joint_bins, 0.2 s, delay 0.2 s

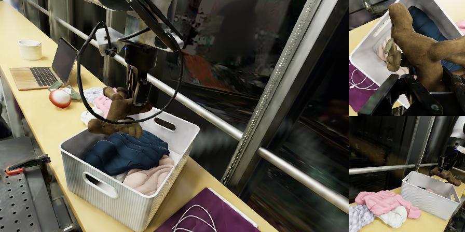R joints -12 4 13 -122 -1 126 17, 551 8 280, -1 1 -100, 27 96 0, 54. Camera 302 -410 540, 61 63 -48, 78 -59 22

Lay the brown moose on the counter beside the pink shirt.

128 128 128 128 128 128 128 42
